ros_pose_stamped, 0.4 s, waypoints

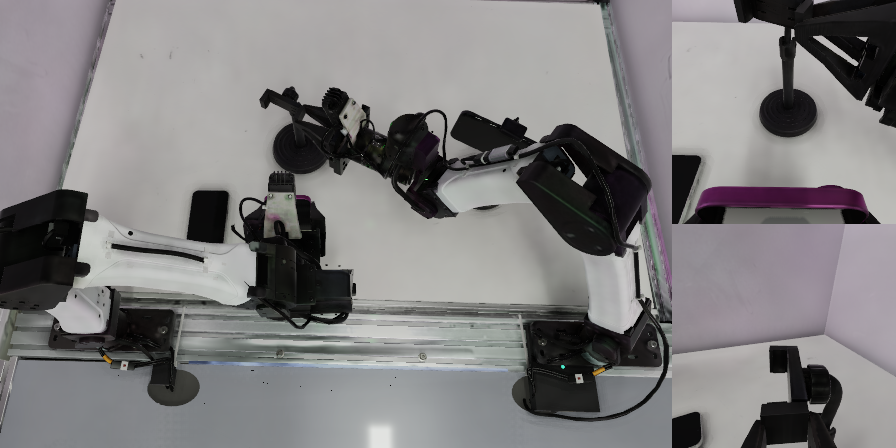R 317 83 189, 44 90 1, 90 -44 7, 23. L 172 105 156, 90 4 -44, 3 -100 -2, 72. Camera -143 17 886, 37 2 -93, 3 -100 -1
right_pose: {position: {x: 0.3167, y: 0.0829, z: 0.1890}, orientation: {x: -0.585, y: -0.393, z: -0.614, w: 0.354}}
right_gripper: {position: 0.0235}
left_pose: {position: {x: 0.1724, y: 0.1055, z: 0.1563}, orientation: {x: -0.848, y: -0.008, z: -0.530, w: 0.017}}
left_gripper: {position: 0.0716}

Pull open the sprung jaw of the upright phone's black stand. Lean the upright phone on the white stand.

right_pose: {position: {x: 0.3169, y: 0.0831, z: 0.1891}, orientation: {x: -0.585, y: -0.393, z: -0.615, w: 0.355}}
right_gripper: {position: 0.0135}
left_pose: {position: {x: 0.1748, y: 0.1048, z: 0.1492}, orientation: {x: -0.851, y: -0.015, z: -0.524, w: 0.007}}
left_gripper: {position: 0.0605}
